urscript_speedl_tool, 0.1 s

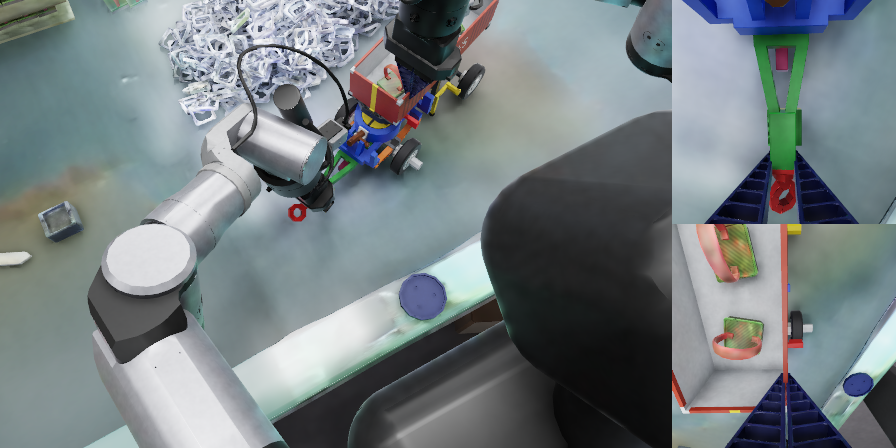R 123 708 497, 0 100 -1, 77 0 -63, 4. L -44 852 375, 16 97 19, 76 0 -64, 22. Camera 918, 0 94 35, 100 0 0

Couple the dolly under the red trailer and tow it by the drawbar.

speedl(in_tool([-0.008, 0.000, -0.003, 0.00, 0.00, 0.00]), a=5) # right
rq_move(255) # right
speedl(in_tool([0.022, 0.002, 0.014, 0.04, 0.11, 0.03]), a=5) # left
rq_move(255) # left
